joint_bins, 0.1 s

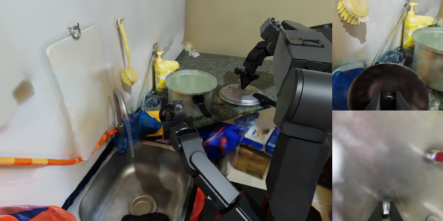R joints -107 123 127 -98 -42 58 35, 99 -518 57, 17 21 -96, 70 -71 -3, 7. L joints 2 -23 -16 121 38 -23 -32, 355 57 202, 59 -81 -7, -81 -59 1, 15. Camera 173 662 656, 25 -78 -57, -95 -31 0

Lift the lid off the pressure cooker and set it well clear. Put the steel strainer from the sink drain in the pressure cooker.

131 125 129 129 129 125 124 0 129 128 127 127 129 126 129 0
